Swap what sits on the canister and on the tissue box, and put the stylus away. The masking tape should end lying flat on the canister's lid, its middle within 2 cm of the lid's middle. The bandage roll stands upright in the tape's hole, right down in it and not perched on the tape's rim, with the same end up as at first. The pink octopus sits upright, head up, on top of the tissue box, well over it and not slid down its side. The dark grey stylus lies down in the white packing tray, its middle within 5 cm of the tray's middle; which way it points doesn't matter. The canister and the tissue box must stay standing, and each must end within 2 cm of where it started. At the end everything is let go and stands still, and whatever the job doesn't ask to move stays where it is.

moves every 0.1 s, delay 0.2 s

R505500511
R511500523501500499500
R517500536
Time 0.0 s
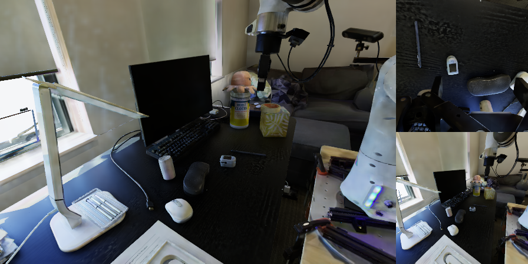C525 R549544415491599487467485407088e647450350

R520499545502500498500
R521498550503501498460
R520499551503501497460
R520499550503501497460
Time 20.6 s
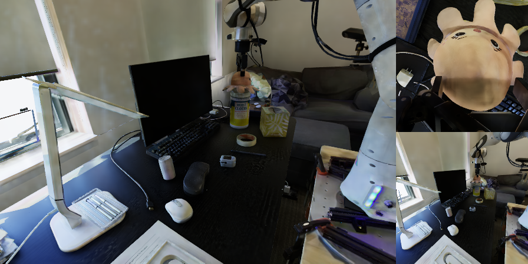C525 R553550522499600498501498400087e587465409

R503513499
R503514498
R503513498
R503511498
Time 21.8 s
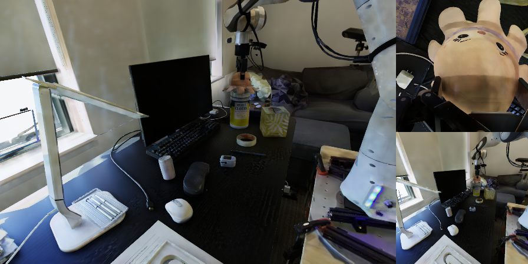C525 R553554523499600500502500400087e587466409

R503504497500500499460
R503504497500500499460
R503504497500500499460
R503504497
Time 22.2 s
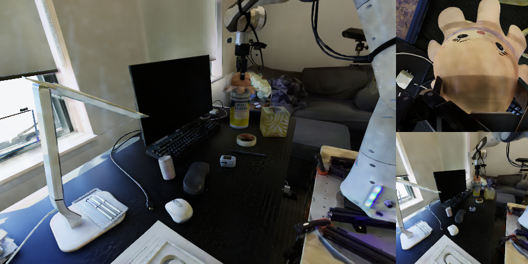C525 R553554523499600500502500400085e587465409

R503504497
R503504497
R503504497
R503504497
R503504497
R503504497
R503504497
R503504497
R503504497
R503504497
R503504497
R503504497
R503504497
R503504497
R503504497
R503504497
R503490497
R503476497
R508462494
R514448490
R525447484
R534452478
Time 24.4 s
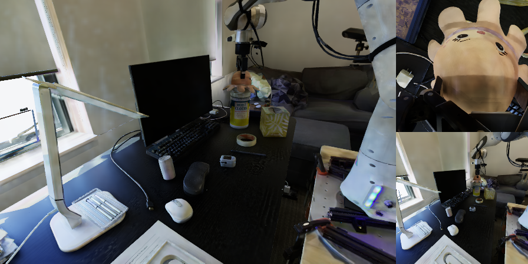C525 R554551522499600499502499400085e588464408

R542465472
R546479466
R547490463
R545496464
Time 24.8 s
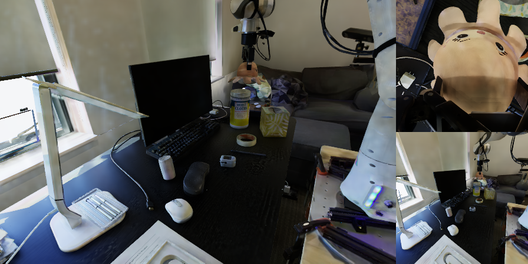C525 R564541518500600499501499400084e594458403

R543501465
R542504466
R540508467
R539511468
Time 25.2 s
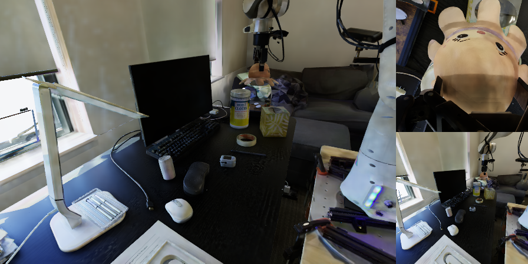C525 R576544509500600498501498400084e601453395

R536515471
R534519473
R528524477
R523526481
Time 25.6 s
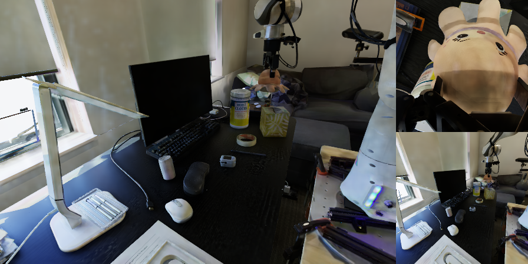C525 R587552502500600498501498400084e606450391

R516517487
R511514492
R507510496
R505506499
